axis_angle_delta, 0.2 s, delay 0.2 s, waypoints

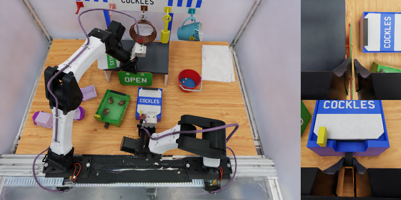R 195 -40 21, 94 -6 -34, -7 -100 0, 14. L 409 19 146, -7 -73 -68, -100 7 3, 9. Camera -112 -39 855, 46 -1 -89, 0 -100 2

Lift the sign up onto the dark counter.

right position: 0.0 0.0 0.0; rotation: -0.71 0.70 -0.06 0.4; gripper: 0.0
left position: 0.1 -0.2 -1.4; rotation: -0.63 -0.77 0.08 1.4; gripper: 0.8
